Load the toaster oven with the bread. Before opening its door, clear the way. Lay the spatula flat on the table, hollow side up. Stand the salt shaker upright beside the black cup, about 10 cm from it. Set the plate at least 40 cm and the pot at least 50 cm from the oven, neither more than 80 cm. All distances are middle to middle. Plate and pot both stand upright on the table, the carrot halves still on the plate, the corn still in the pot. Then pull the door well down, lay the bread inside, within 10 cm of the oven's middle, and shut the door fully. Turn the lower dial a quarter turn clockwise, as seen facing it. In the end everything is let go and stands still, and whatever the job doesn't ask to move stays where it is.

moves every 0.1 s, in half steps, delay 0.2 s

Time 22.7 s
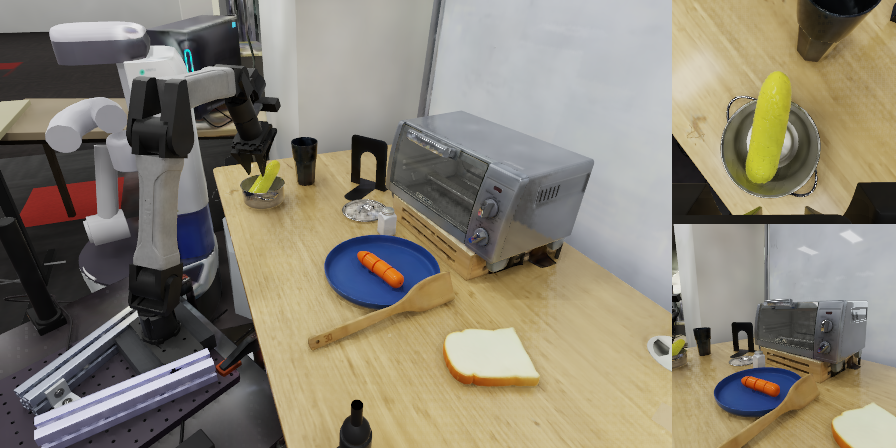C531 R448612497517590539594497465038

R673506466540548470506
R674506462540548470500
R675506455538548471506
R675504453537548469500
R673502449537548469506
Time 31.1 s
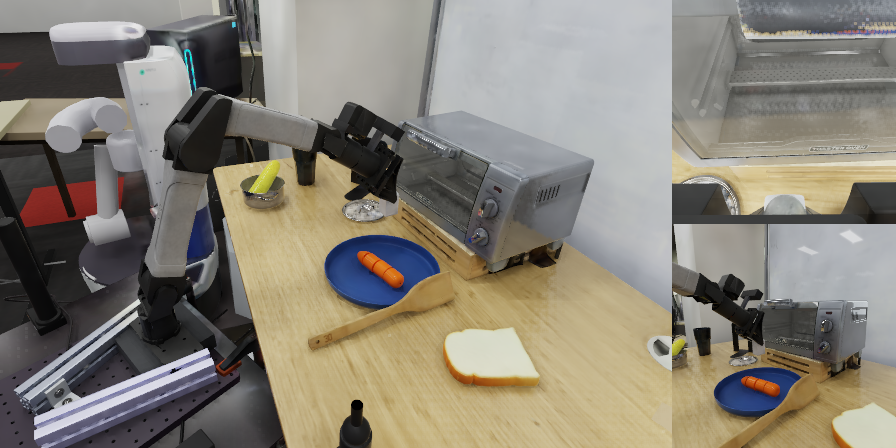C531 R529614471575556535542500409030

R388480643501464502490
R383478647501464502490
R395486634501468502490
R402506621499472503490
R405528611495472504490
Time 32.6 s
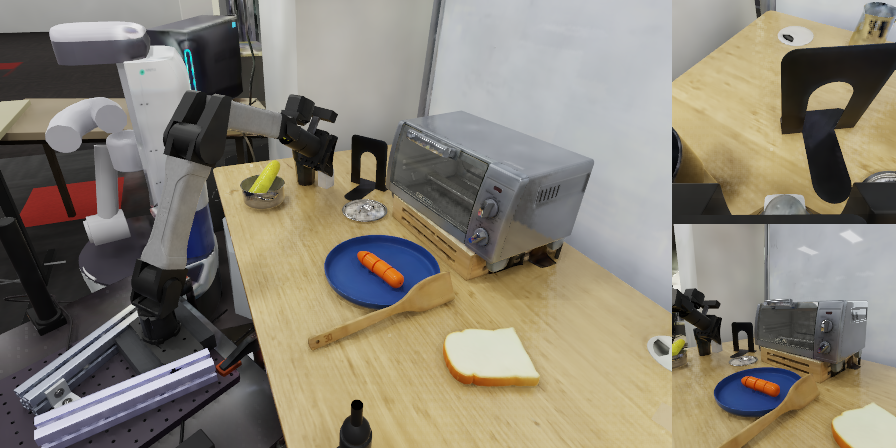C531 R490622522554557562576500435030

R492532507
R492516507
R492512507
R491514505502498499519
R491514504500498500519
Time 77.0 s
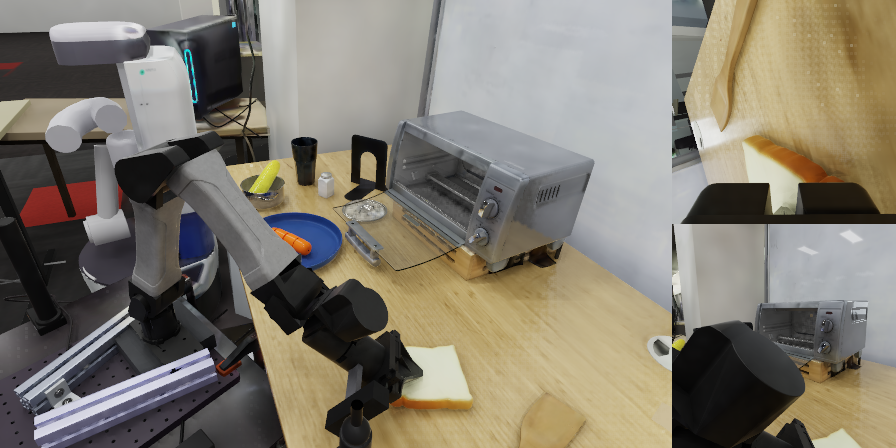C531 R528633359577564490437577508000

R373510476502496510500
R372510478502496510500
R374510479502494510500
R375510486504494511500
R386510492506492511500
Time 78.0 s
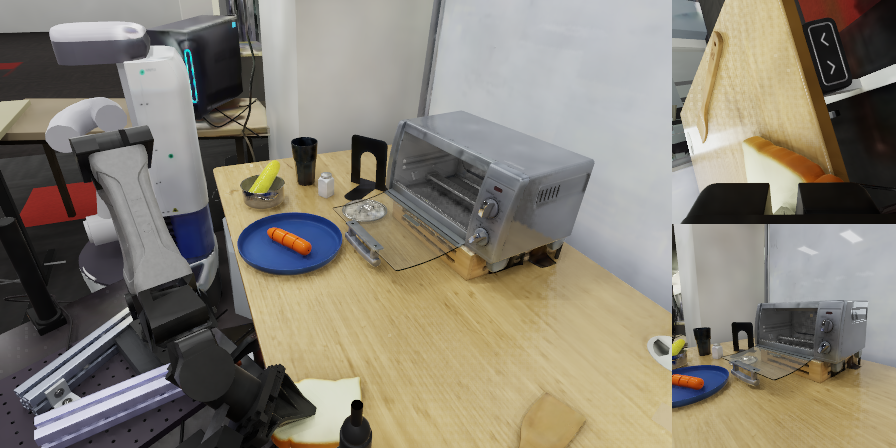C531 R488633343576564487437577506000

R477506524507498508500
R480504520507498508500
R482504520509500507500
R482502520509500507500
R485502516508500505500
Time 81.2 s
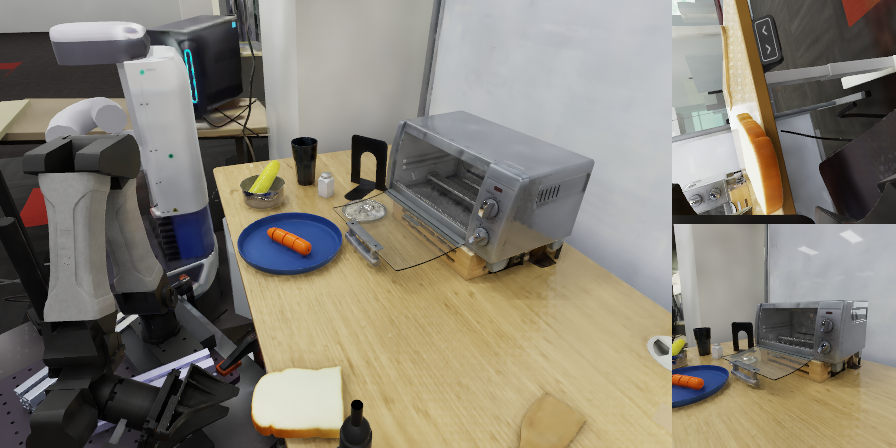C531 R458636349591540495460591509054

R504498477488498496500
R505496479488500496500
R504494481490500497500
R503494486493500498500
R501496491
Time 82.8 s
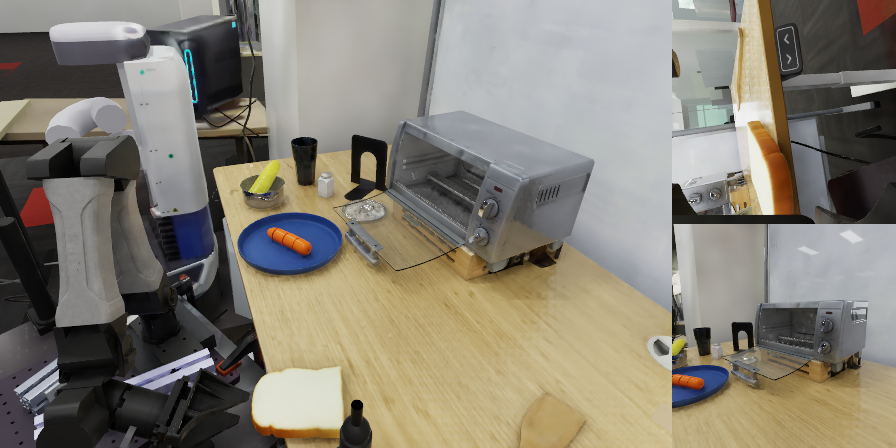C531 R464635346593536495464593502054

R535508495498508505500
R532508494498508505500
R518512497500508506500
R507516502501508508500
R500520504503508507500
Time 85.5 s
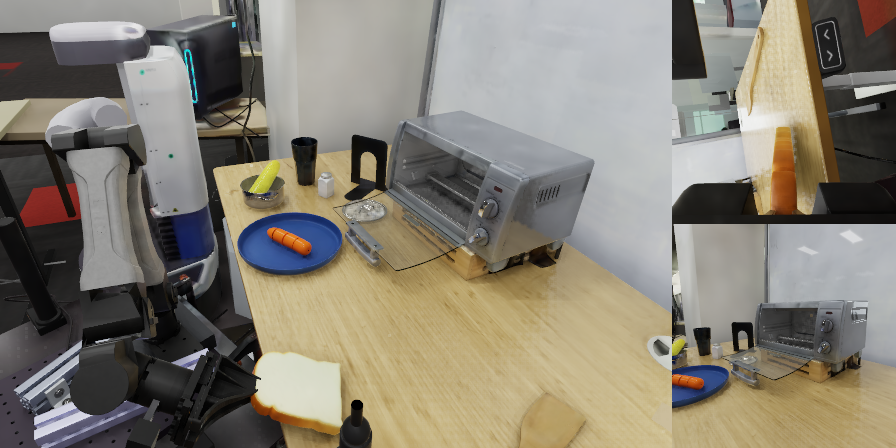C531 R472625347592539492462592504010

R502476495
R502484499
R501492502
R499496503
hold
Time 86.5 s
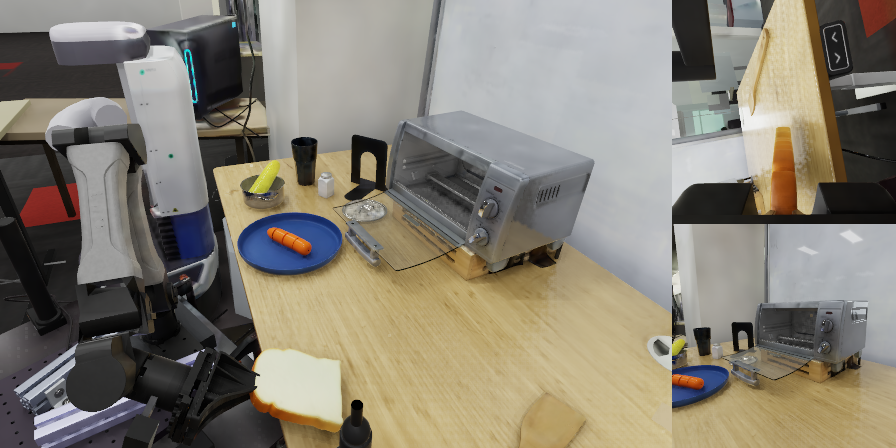C531 R472622346592539493461592503010

hold
hold
hold
hold
hold
R518486519499496496500
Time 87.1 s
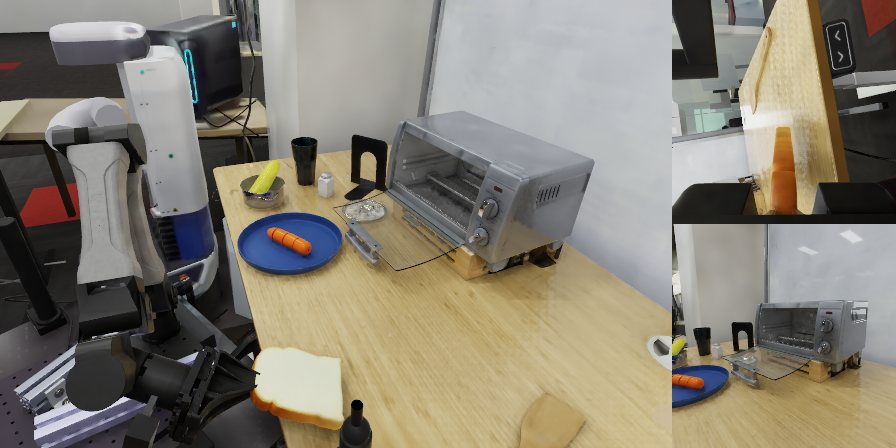C531 R472622346592538493462593503010

R535472540500492494500
R563450575500482489500
R583440599503478486500
R589442616508478486500
R588448619511482489500
R583456616512488493500
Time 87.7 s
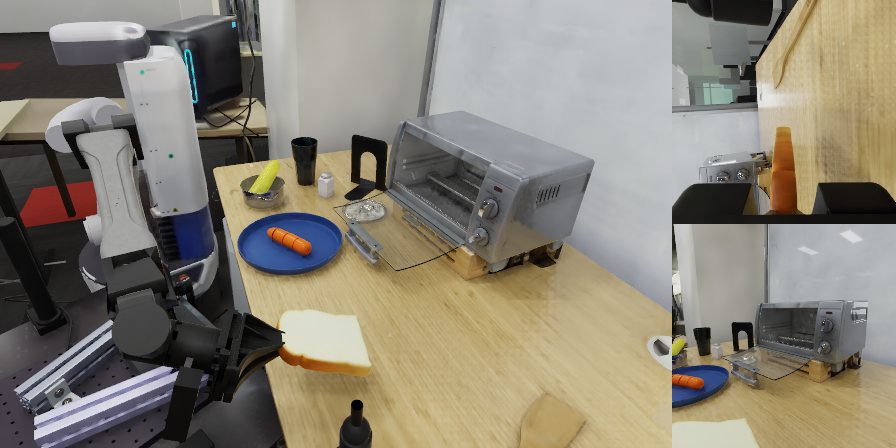C531 R483611359595530507470595493010

R578462616511492494500
R572474622511496496500
R568482624509498496500
R561492627510502498500
R557500628511504500500
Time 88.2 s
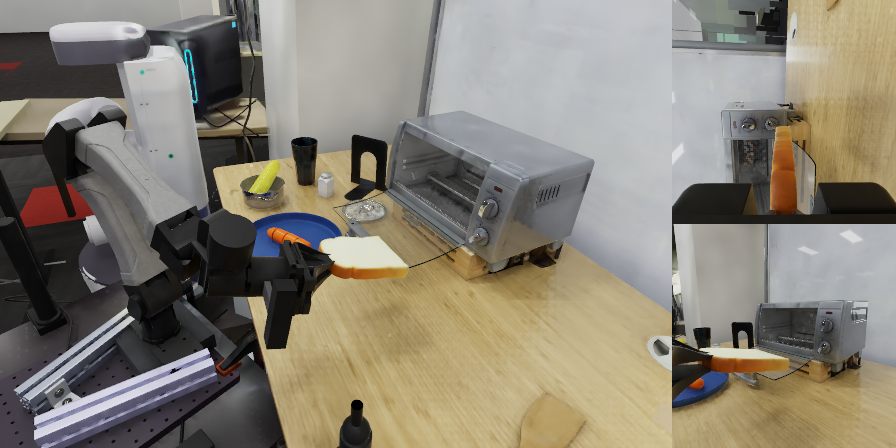C531 R498598390593523530480597489010

R557502628508504499500
R560502625508506499500
R571506620507506502500
R580496619506506500500
R589486599506510493500
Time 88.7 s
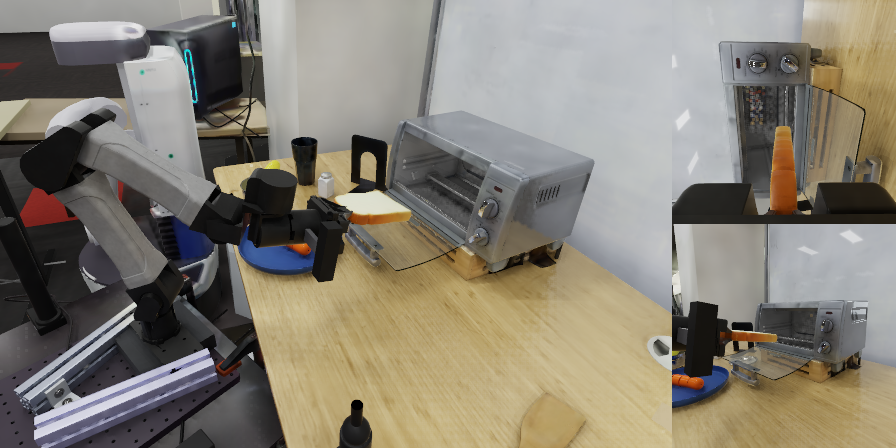C531 R505597425587521545482598489010

R594486580505514492500
R602496553506516493500
R606504543506516498500
R609510538504516499500
R607514539504514499500
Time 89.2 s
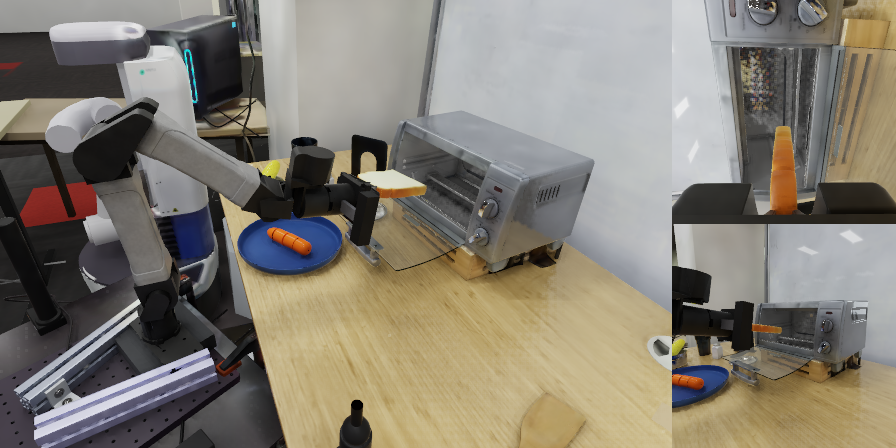C531 R519595447585520549483598489010

R606516541504512499500
R604522542504512500500
R604524544504512500500
R602530544503510503500
R595540541502510506500
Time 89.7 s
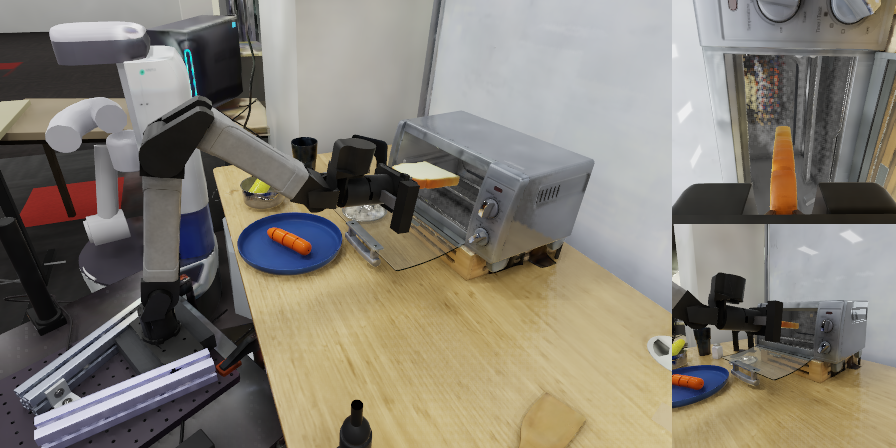C531 R538594456586517548486598490010

R587554538500510511500
R568570526497510516500
R555582520496510519500
R542590514495510521500
R539594513495510521500
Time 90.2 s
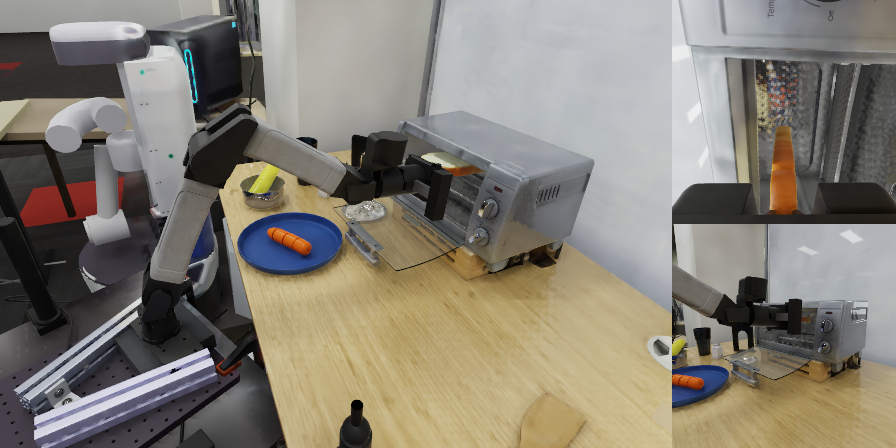C531 R554592465587513548490599492010

R537592512495508521500
R534592511497508520500
R524582506496508519500
R517572504497508516500
R511564502497508514500
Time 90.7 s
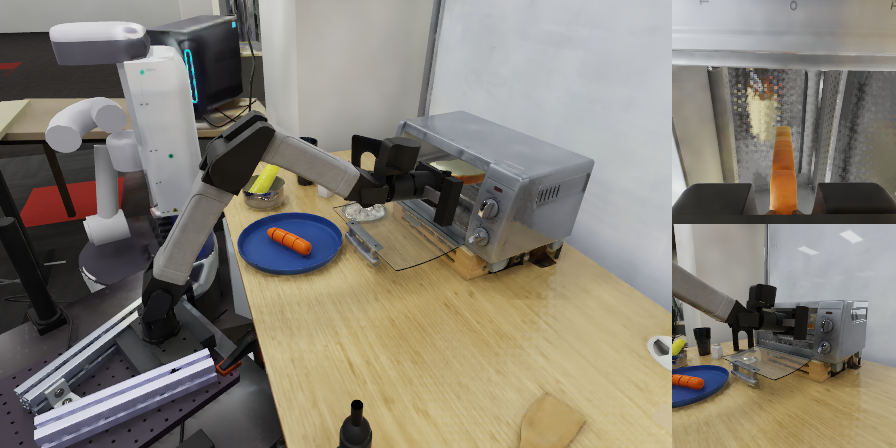C531 R560598467587517547486598490010

R511558502499508513500
R511558502499508513522
R511558502499508513522
R509554501498508511513
R506542500499506509500
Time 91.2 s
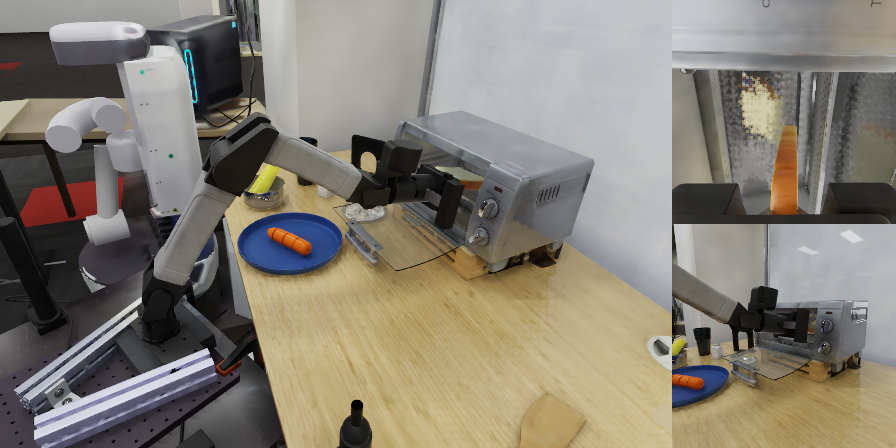C531 R560601467587519546484598490026

R503520497
R500502496
R499496498
R499496498
R499496498
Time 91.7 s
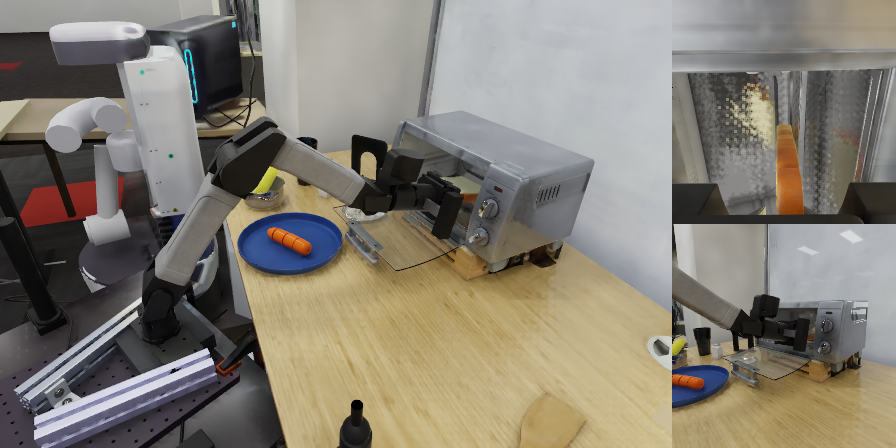C531 R561607467587524543478597490031

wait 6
R479492491
R461488481
R442480471
R433468465
R427458453
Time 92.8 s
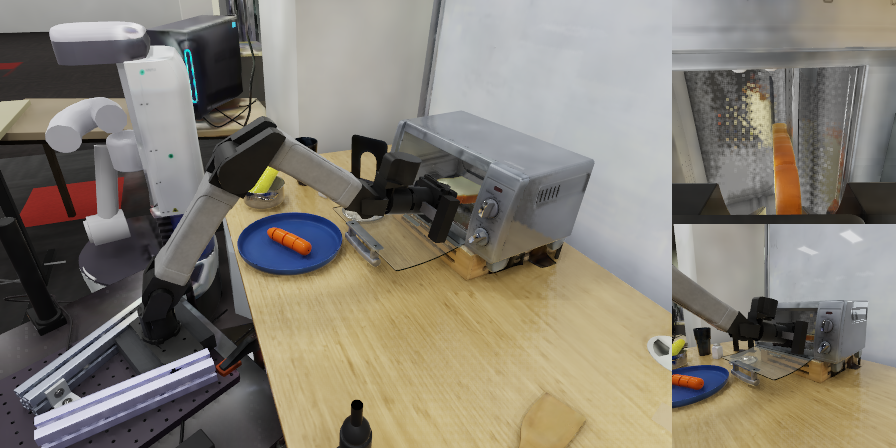C531 R559609466587525543477597490030

R422446440499498492500
R407446418499498492500
R402440405500496489500
R393434399501496487500
R391432400503494484500
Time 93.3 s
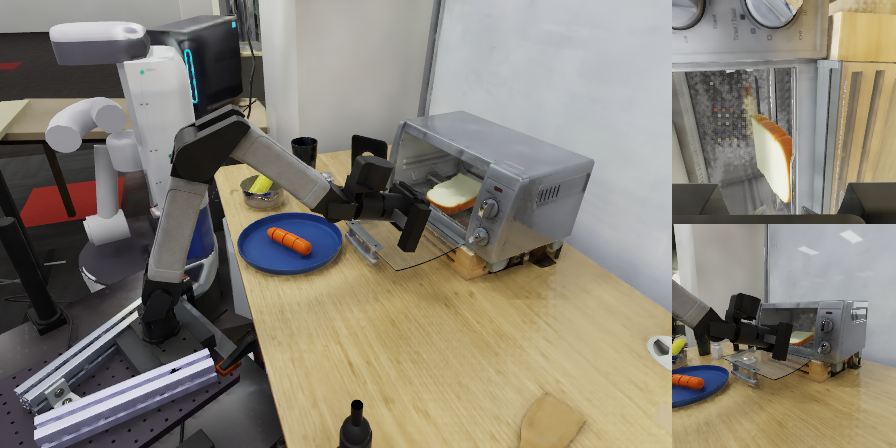C531 R542609455586530541472595489030

R394450397498492490514
R399472391496490495514
R418518396491488504523
R429566409488488513514
R453606454491486516508
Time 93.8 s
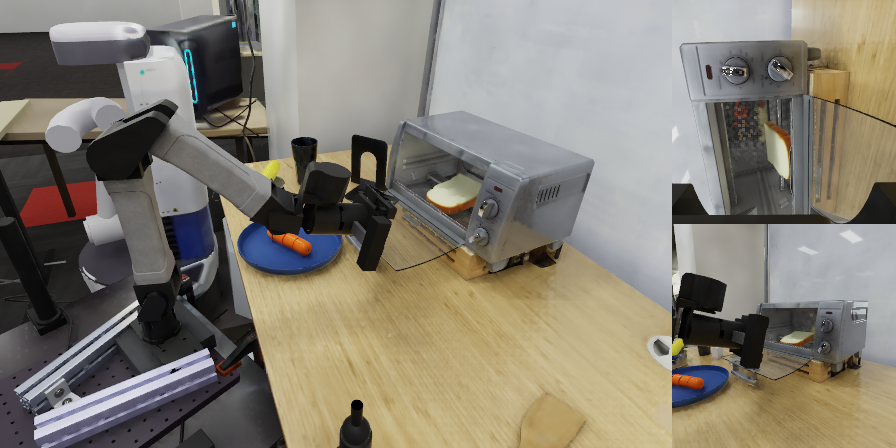C531 R524601431589526538476597491049

R466624489495484515500
R483602511497484508500
R494572513497488499500
R499522513498490488500
R504490509498492484500
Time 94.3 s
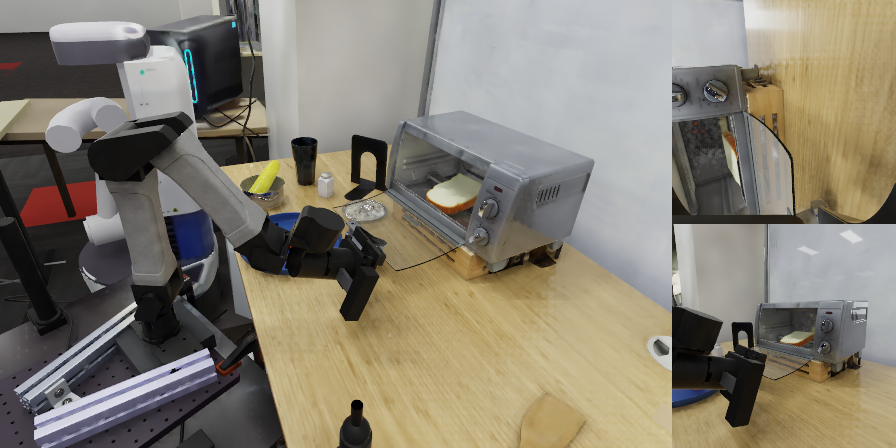C531 R518622421584539539463592487059

R501484508497492486500
R497490508498492490500
R495496508498492494500
R495498508498492494500
R494500507499494496500
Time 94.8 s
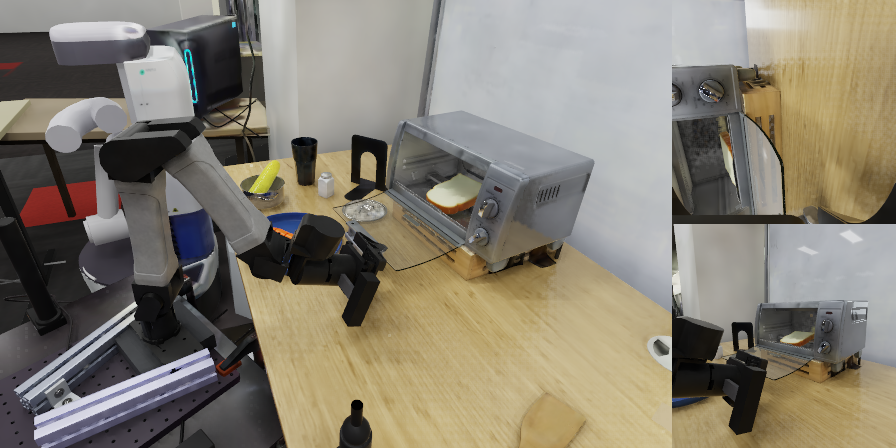C531 R518623421585535539467594487059

R495502504
R496506501
R498506501
R498504501
R499502498
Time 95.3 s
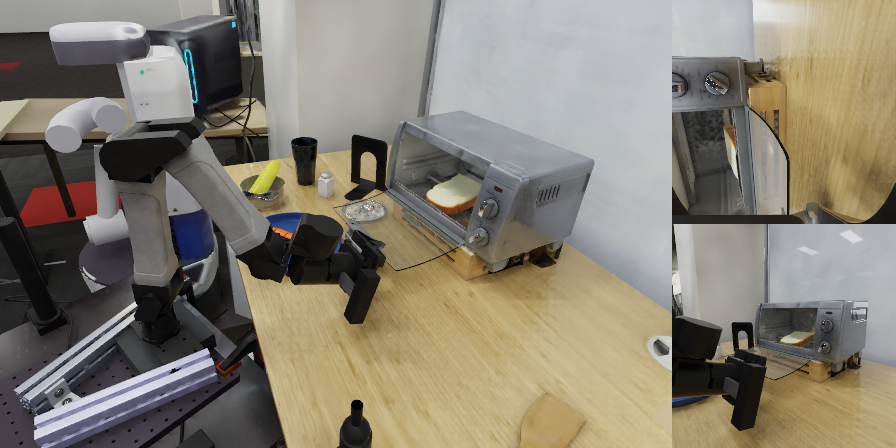C531 R518622422585533542471594485059

hold
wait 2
R516502509
R532502516
R549502522
R564486527
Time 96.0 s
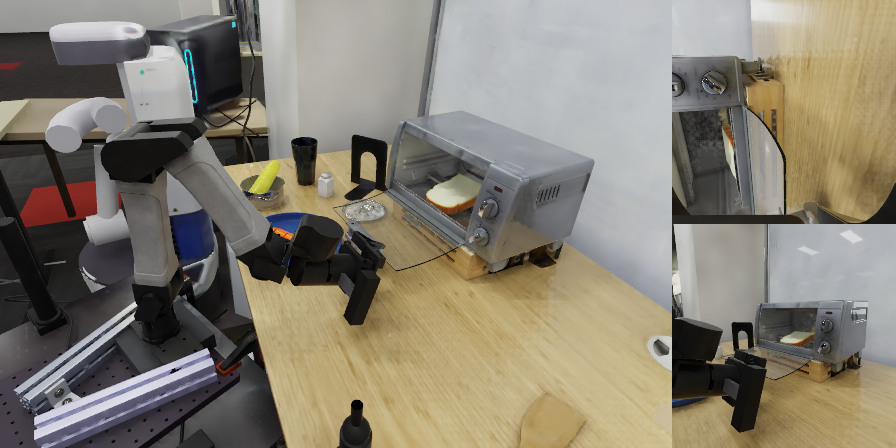C531 R518624422584534542469594485059

R569462523500504494500
R566450516500506494500
R546426504501508497500
R526416496501510504500
R514404497499510509500
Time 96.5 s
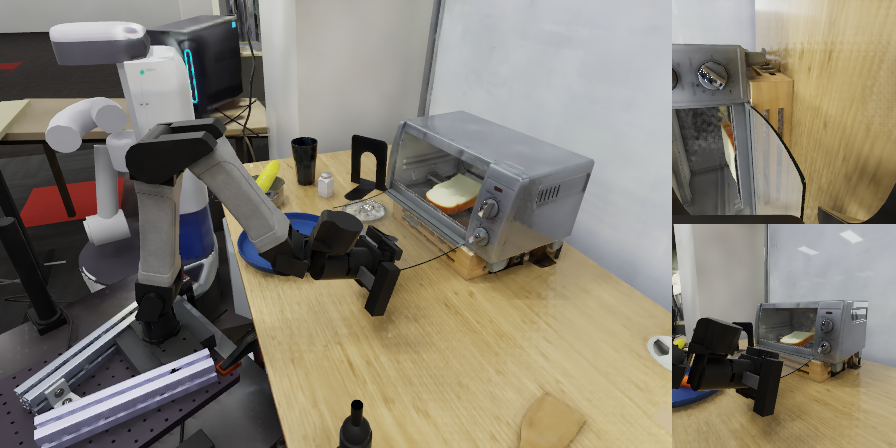C531 R526622428583532545472595483059

R513378499500508506500
R526352505499508498500
R536332510501506491500
R549322518500506483500
R561310524500506478500
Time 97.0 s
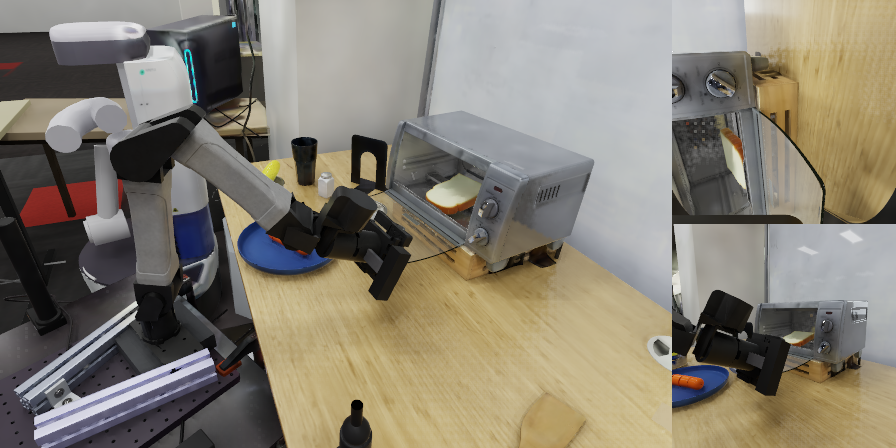C531 R527615428579544543459590482060

R572306531503506473500
R583308537502506471500
R590338539503508475500
R591372538503508484500
R584410535503510492500
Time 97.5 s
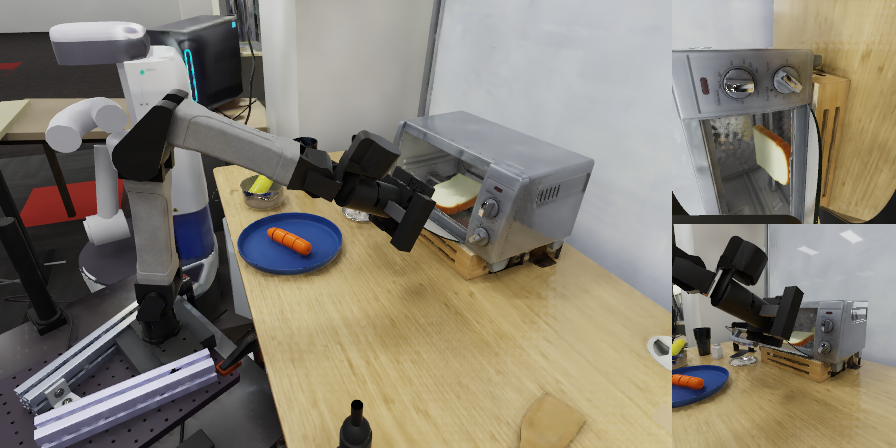C531 R536593432578544544461590480061

R575434529503510497500
R567452524502512499500
R562460521501512502500
R562466521501512502500
R562470521501512502500
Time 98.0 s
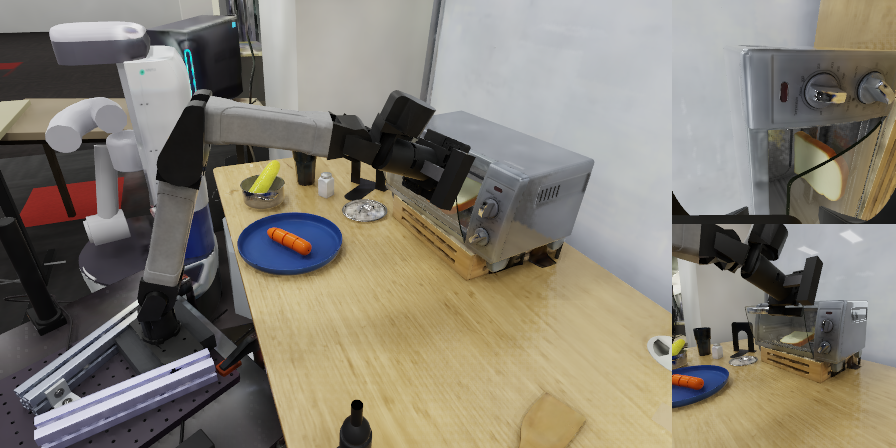C531 R550580440580540545466592480061

R552476519503510501500
R544480513503510501500
R533482509501510502500
R531484508501510502500
R528486506501510502500
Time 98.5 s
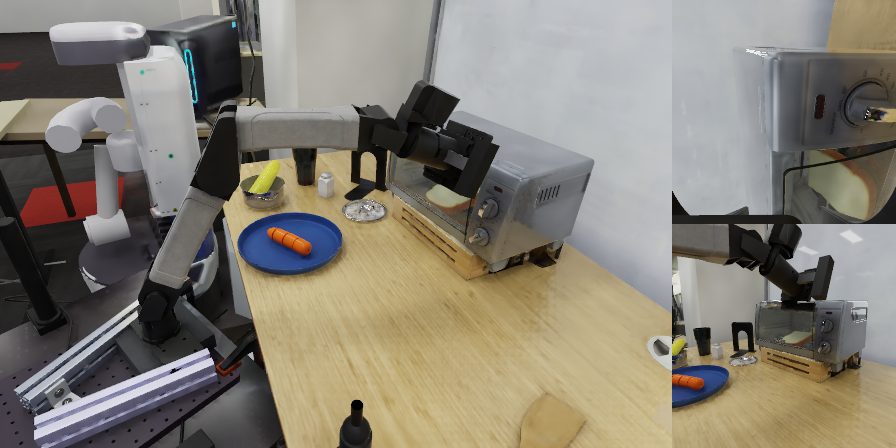C531 R560578445580540545466592480061

R526490507501510502500
R519492504501510502500
R511494502501510502500
R509492501501510502500
R509494501501510502500
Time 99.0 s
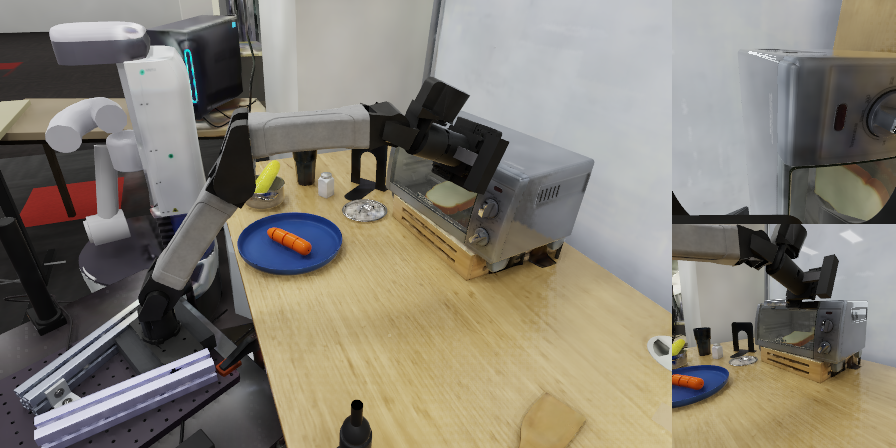C531 R564577446581539544466592480061

R509494501501510502500
R509494501501510502500
R509494501501508502500
R509494501
R506494500
R499474498
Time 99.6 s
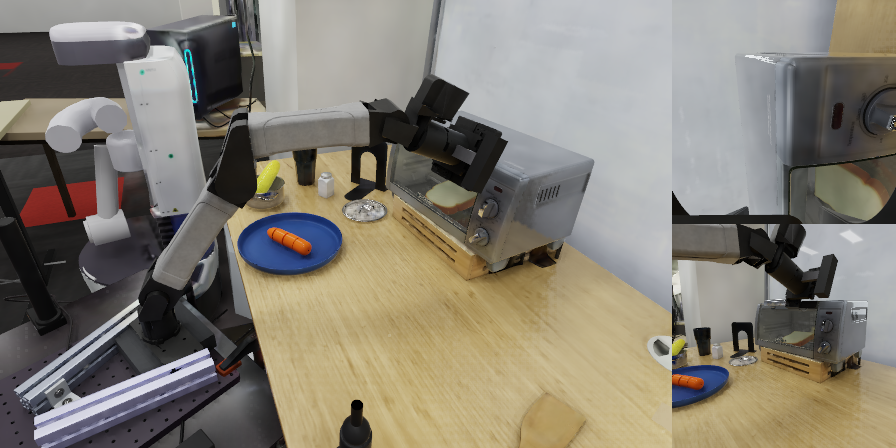C531 R564577446581542541463591481061

R493456494
R478442487
R461432481
R424456463497498499500
R391458443
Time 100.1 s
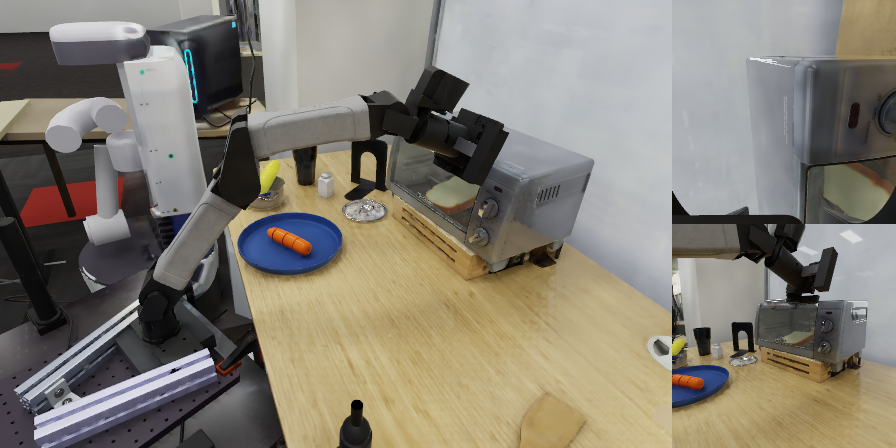C531 R565573446582540540464592482061

R385478422481490479495
R410482404469484452495
R449518393452476430492
R476554398438468421495
R489576408429462414489
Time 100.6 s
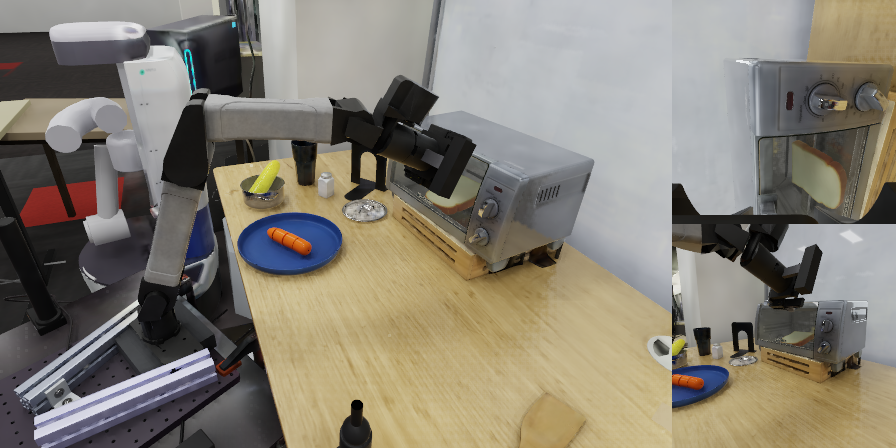C531 R550579436582544537464590474053

R487578415423460410500
R496554433430460411491
R511532449436464417500
R533520481453470432500
R540530504465476453500
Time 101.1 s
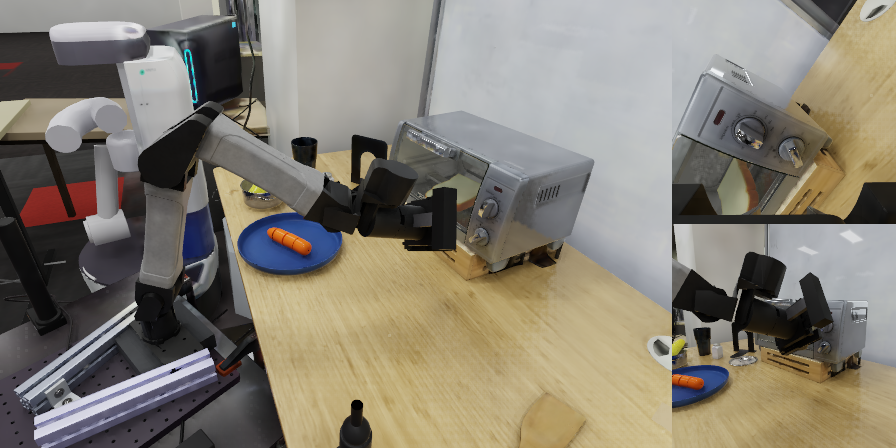C531 R549603417589527537502579439037

R534530515479482472500
R528516517487486482500
R517484517491486482500
R508462514492488479500
R498462507494490483500
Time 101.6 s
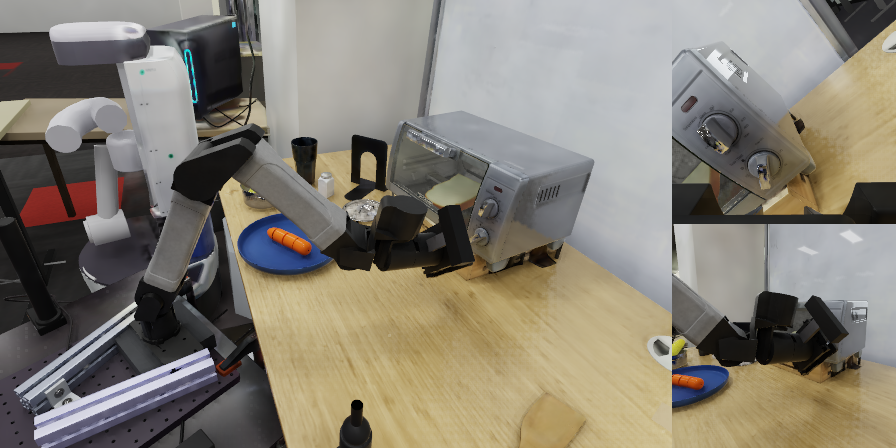C531 R557614416590517540519568429035

R493474505493490488500
R491480505494490489500
R491480505495490491500
R493480505495492491500
R493484503496494495500
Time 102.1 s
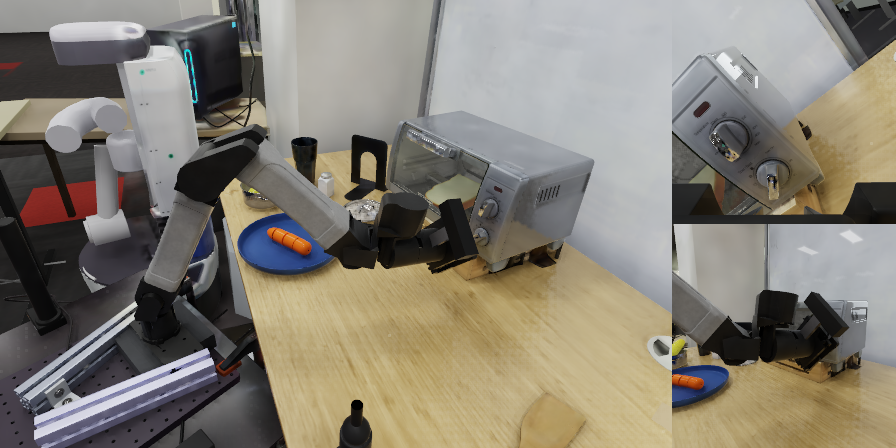C531 R558611417590513541523565428035

R496484500498496494500
R497486497
R497486497
R497488499
R497490499
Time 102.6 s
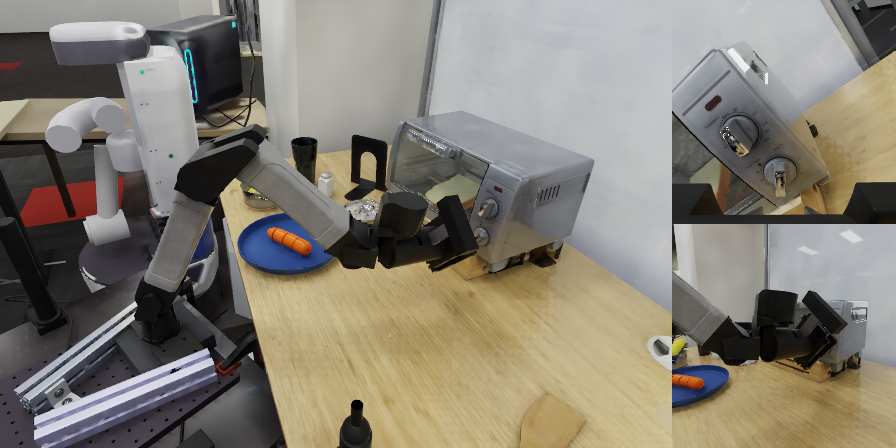C531 R558611419589512545528563428035

R497490499
R497490499
R497490499
R499494498
hold
R499506498
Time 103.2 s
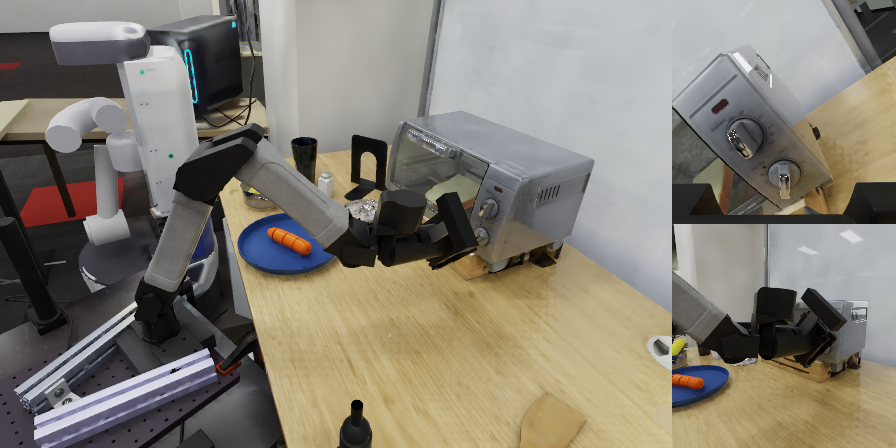C531 R557609419589511545529563428035

R499508498
R499506498
R499506498
R499508498
R499508498
R499506498
R512508504
R524510512
R537512518
R549514522
R550528526500500506500
R544550526501502513500
R531560518500502517500
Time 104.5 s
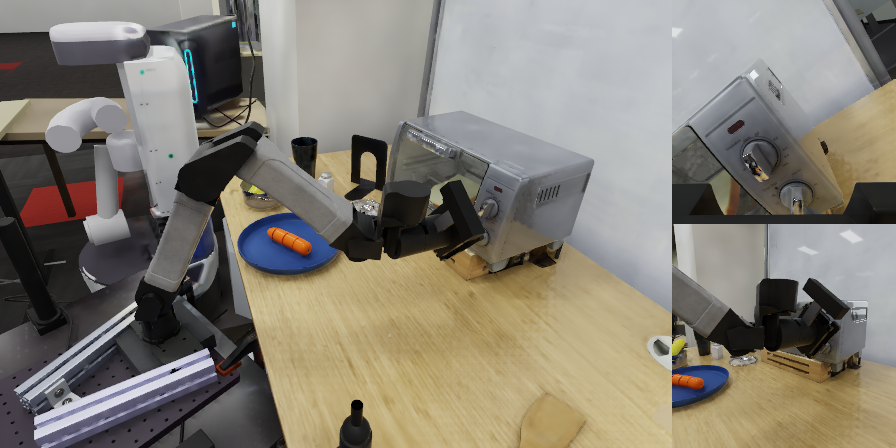C531 R561603420589506545533561428035

R523560510500502517500
R519558510500502517500
R519558510501502515500
R519558510501502515500
R519558510501502515500
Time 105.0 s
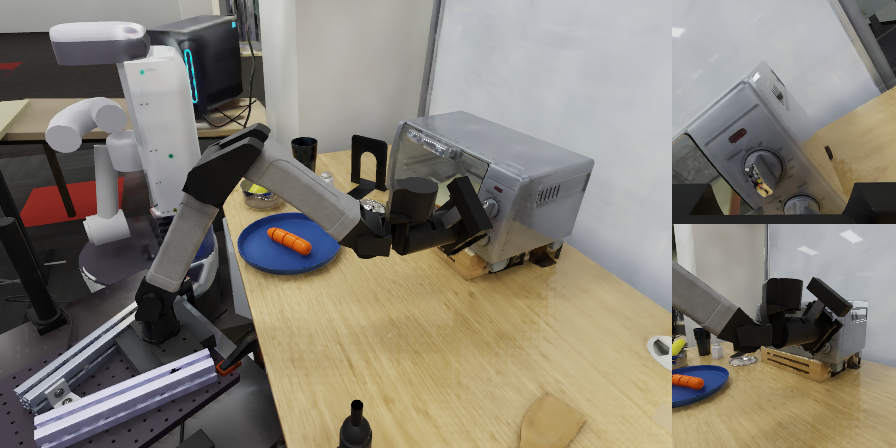C531 R564603421589505546533561428035

R519558510501502515465
R519558510501502515465
R516552513501500513478
R510542526502494510500
R511542528500494511500
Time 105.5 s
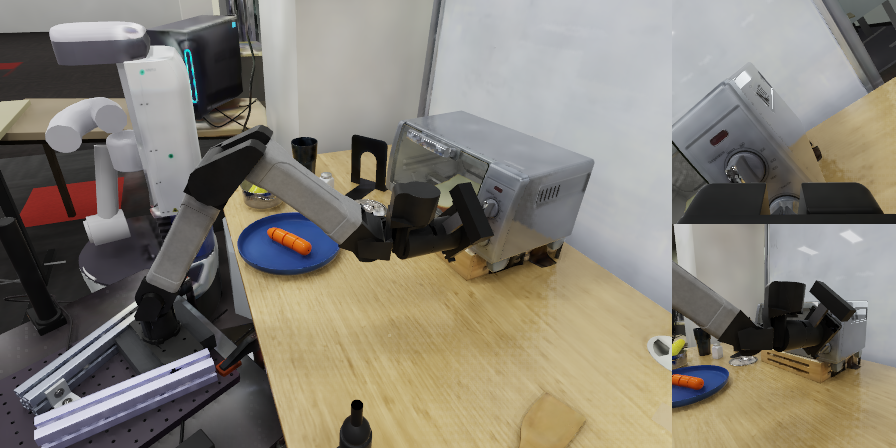C531 R565605419591507542529561427001

R511542528500494511500
R510540526513496517500
R508540527526498524500
R508540527539498530500
R508540527547500533500
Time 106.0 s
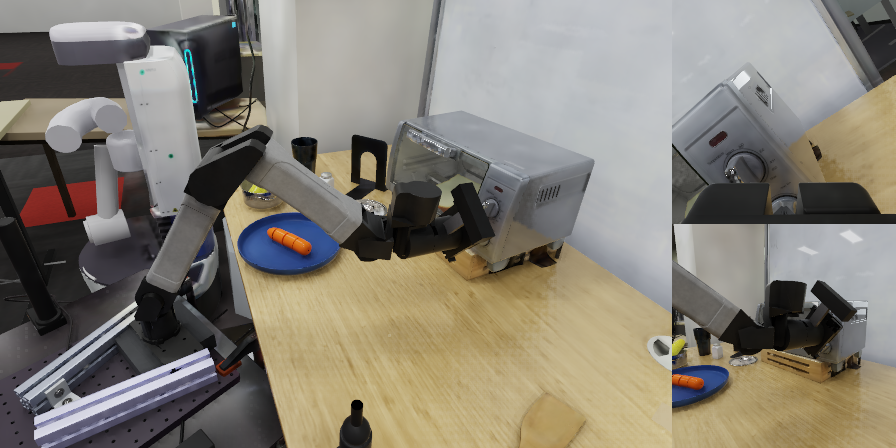C531 R565605419591508542528563428000

R507540529550500537500
R505538530553498538500
R506536532554498540500
R506536532554498540500
R504536533554498541500
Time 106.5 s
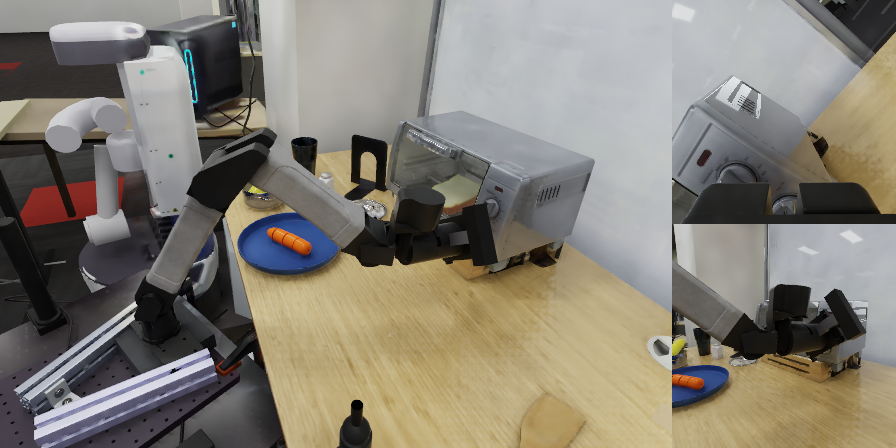C531 R565605418591510540515583446000

R503534535554498541500
R503532535552498542500
R502532538551498545500
R502532538551498545500
R502532538551498545500
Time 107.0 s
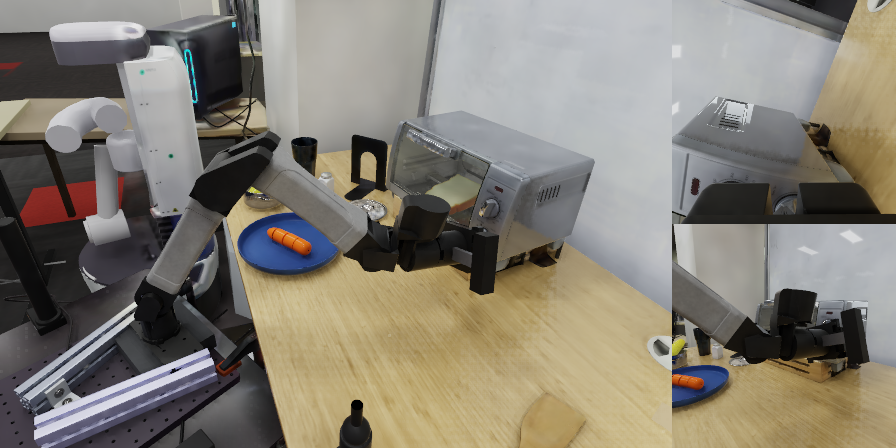C531 R566606417591514539497596472000

R502532538551498545500
R502532538550498547500
R502532538550498547500
R500532539550498547500
R498536533548502548500
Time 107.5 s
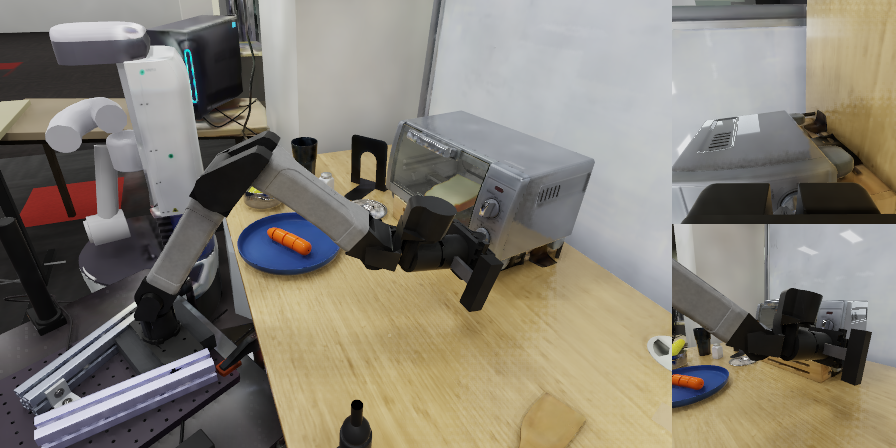C531 R566606418589522539477597499000

R499538515547506551500
R503538501547510551500
R504534499545512551500
R502536499539510545500
R502536499532508539500
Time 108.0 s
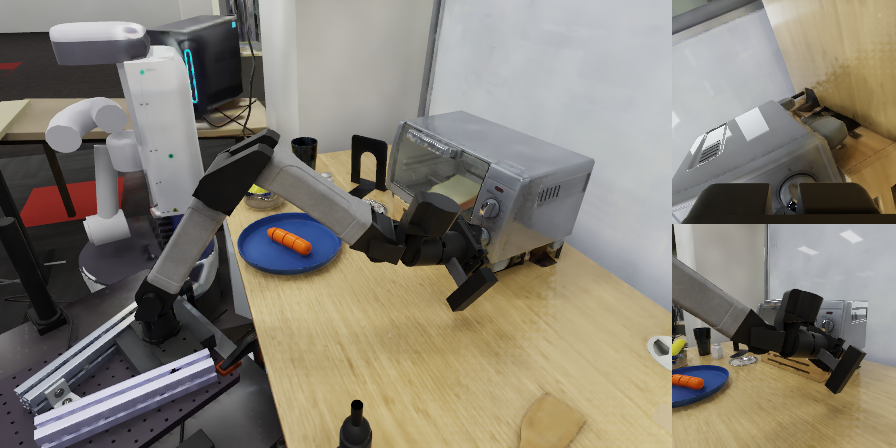C531 R566605422585528544458587525000

R501536502520506531500
R499538503514502525500
R499538503508500521500
R499536503505500518500
R499538503504500516500
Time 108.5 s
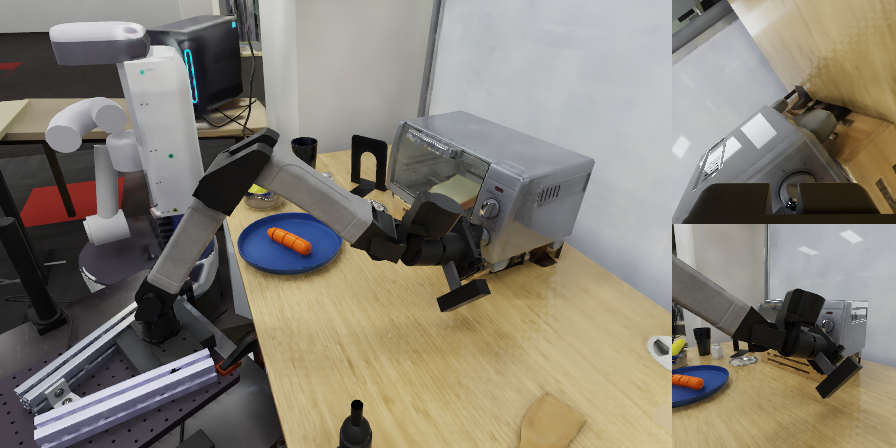C531 R566605422584532545450577539000

R499538503504498516500
R499536503503498514500
R499536503501498513500
R499534503500500511500
R498532501499500509500
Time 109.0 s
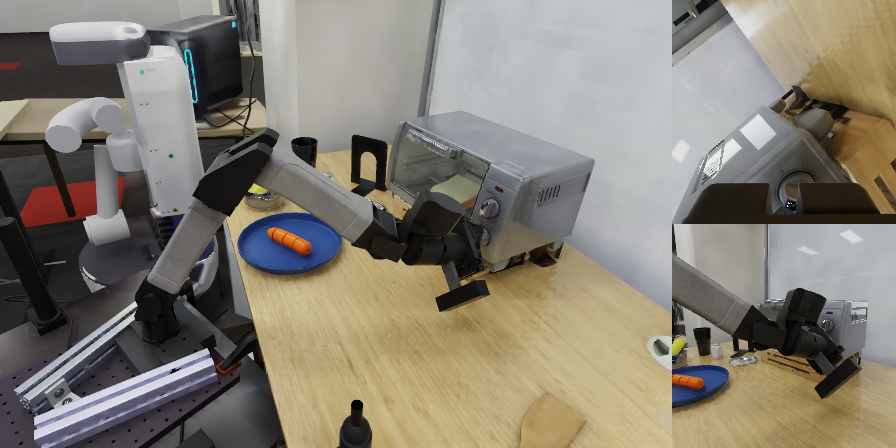C531 R566605422583534545447575541000

R498530501499500509500
R498528501498500507500
R496524501500500506500
R496522501
R496522501
